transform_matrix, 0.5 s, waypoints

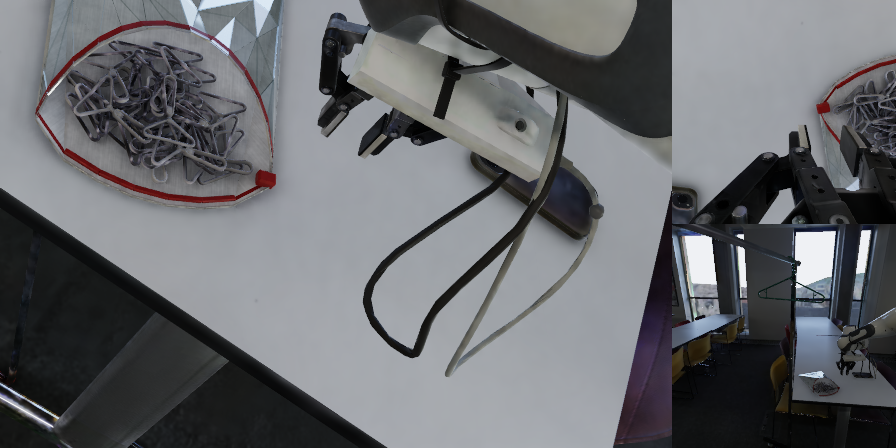R 653 -203 144, 0 -2 -100, 49 87 -2, 31. Camera 302 210 696, 38 -52 -76, -22 -85 47
matrix: -0.872 0.489 -0.001 0.653 0.489 0.872 -0.017 -0.203 -0.008 -0.015 -1.000 0.144; gripper: 0.031

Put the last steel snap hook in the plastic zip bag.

matrix: -0.884 0.467 0.010 0.638 0.467 0.884 -0.001 -0.208 -0.009 0.004 -1.000 0.154; gripper: 0.030
